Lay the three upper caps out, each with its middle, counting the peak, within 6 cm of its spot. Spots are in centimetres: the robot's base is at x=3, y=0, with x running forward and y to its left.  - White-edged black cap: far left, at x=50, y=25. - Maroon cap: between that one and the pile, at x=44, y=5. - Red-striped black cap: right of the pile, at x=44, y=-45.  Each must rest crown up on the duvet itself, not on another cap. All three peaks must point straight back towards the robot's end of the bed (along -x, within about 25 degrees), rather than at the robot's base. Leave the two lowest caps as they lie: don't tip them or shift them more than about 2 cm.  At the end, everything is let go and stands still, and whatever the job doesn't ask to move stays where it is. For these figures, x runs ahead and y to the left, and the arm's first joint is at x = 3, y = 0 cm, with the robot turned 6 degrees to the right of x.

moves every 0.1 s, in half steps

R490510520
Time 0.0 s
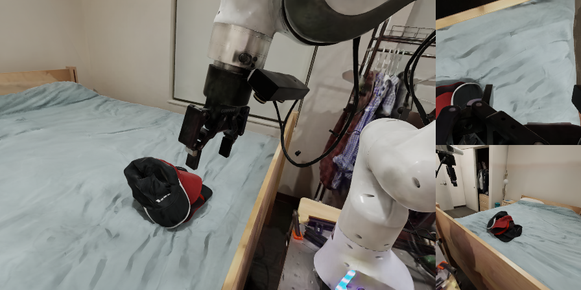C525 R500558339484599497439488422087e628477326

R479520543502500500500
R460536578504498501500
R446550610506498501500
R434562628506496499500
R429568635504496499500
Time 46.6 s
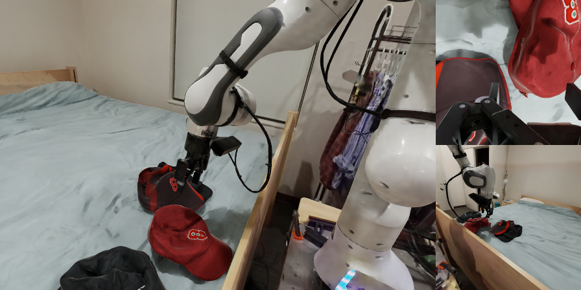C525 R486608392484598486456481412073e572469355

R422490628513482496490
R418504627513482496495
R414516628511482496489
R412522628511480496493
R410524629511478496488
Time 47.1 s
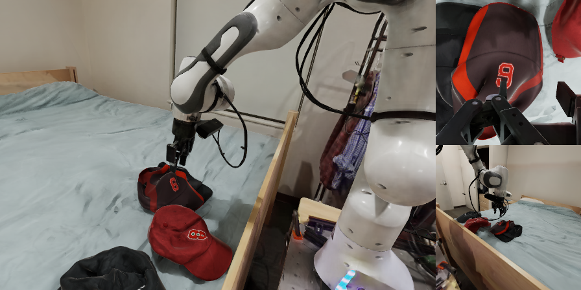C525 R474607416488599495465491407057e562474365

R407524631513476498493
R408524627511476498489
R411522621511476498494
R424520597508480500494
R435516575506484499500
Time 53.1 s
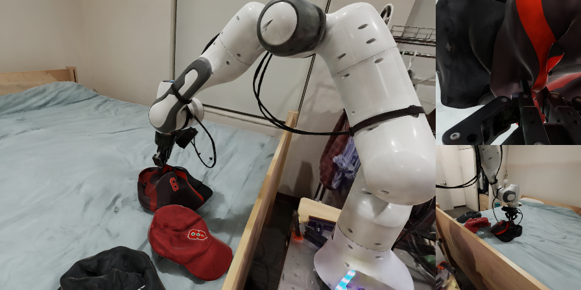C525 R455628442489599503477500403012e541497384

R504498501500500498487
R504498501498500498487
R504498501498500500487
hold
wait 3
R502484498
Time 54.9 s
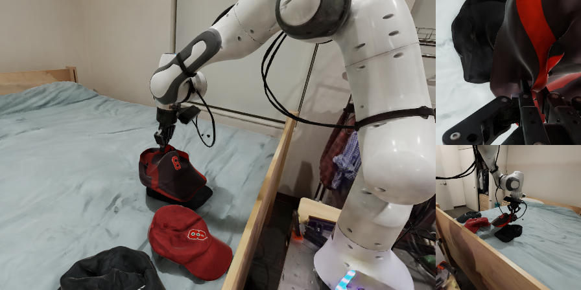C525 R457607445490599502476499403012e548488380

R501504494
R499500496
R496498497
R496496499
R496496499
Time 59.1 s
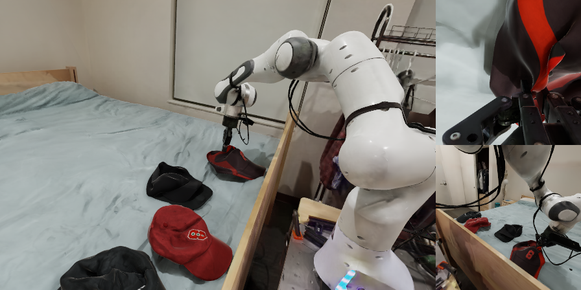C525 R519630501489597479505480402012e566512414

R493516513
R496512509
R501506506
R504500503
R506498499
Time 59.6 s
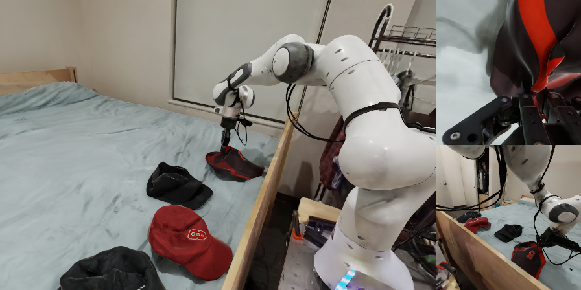C525 R518632502489597480505481402012e565515415

R507498497
R507498495
R505498495
R503498494
R503498496
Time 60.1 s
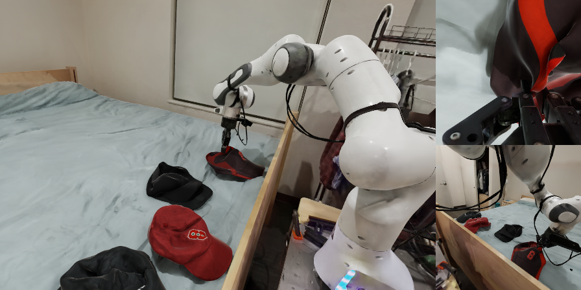C525 R519632502490597480505480402012e565515415

R501498496
hold
hold
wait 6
R500498498500500500532
R500498498500500500532
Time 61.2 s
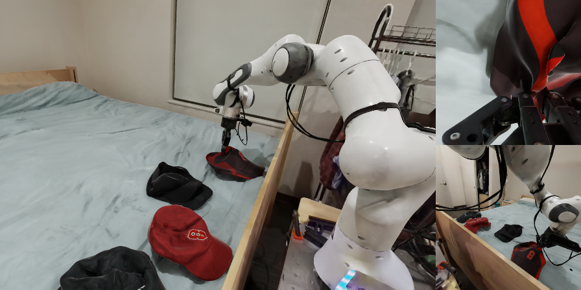C525 R519632502490597480505480402017e565515415

R500498498500500500531
R500496498500500500521
R500496498500500500512
hold
hold
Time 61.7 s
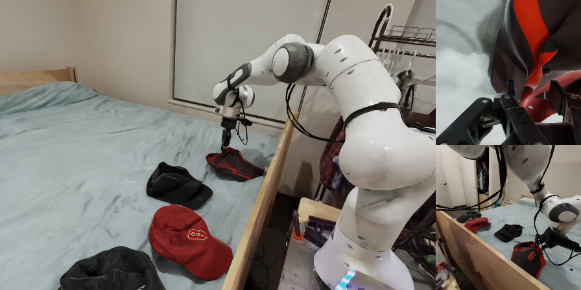C525 R519631502491597480505480402044e565515415

hold
hold
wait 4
R501480504
R504458509
R508424512502502498505
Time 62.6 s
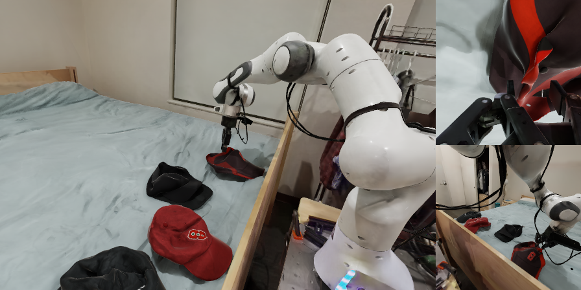C525 R519630502491597480505480402044e565514414

R512398512505506497505
R516376501512512490519
R518368489520516483515
R521366474523520478527
R519368463525520474518
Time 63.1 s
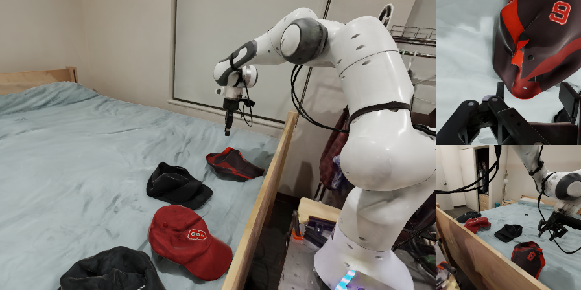C525 R521606503498599489496488401067e566500406

R517388467523520478524
R516406472522518482516
R513446484514512491507
R513478494509506496500
R510502502506502499500
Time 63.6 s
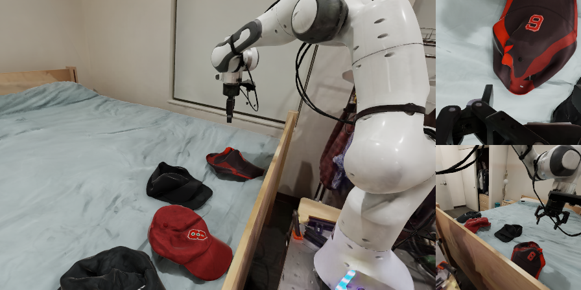C525 R522590497507600497487498401087e566488395

R508512510
R502512513
R499508514
R498504512
R496502509
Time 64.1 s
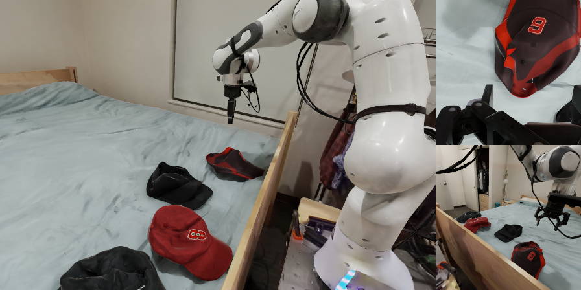C525 R523591498507600499487499401087e566488394

R497500506
R497500504
hold
hold
hold
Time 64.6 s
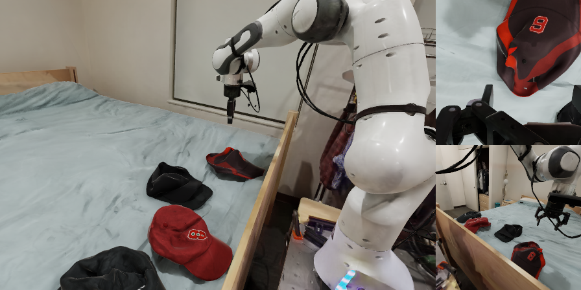C525 R523591498507600500487500401087e566488394

hold
hold
hold
hold
hold
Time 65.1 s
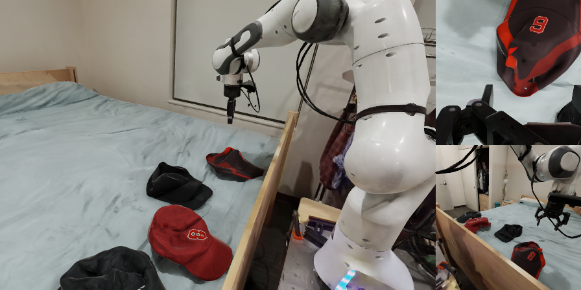C525 R523591498507600500487500401087e566488394

hold
hold
hold
hold
hold
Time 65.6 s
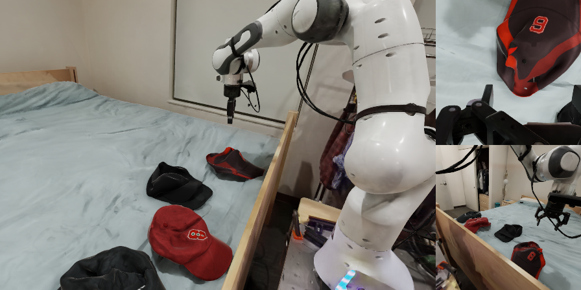C525 R523591498507600500487500401087e566488394

done
